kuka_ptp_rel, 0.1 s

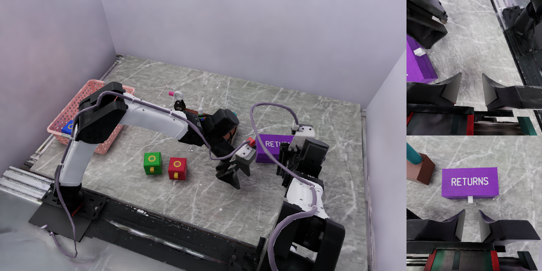R joints -7 66 25 4 -16 -12, 310 -301 78, 80 19 -57, 23 -97 0, 35. L joints -55 124 84 -5 43 33, 219 -181 63, -25 -82 -51, -96 29 1, 56. Camera -211 -204 799, 59 21 -78, 33 -95 -1

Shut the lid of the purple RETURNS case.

R: PTP_REL {A1 0.06, A2 0.23, A3 0.06, A4 0.26, A5 0.10, A6 0.06}
R: GRIP(35.6)
L: GRIP(56.1)
